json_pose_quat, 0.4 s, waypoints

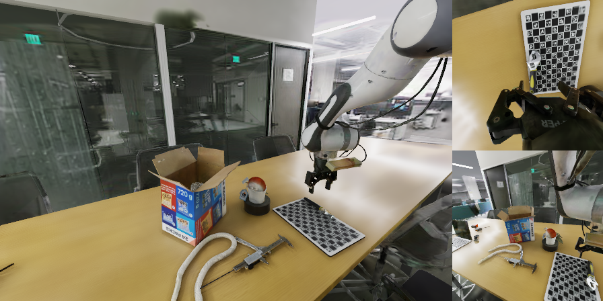R 558 -234 106, 0 0 -100, 11 99 0, 88. Camera 65 431 531, 88 -38 -29, -41 -91 -3
{"arm": {"position": [0.558, -0.234, 0.106], "rotation": [0.001, 0.057, 0.998, -0.002], "gripper": 0.088}}

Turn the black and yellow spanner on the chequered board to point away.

{"arm": {"position": [0.559, -0.246, 0.097], "rotation": [0.000, 0.044, 0.999, -0.002]}}
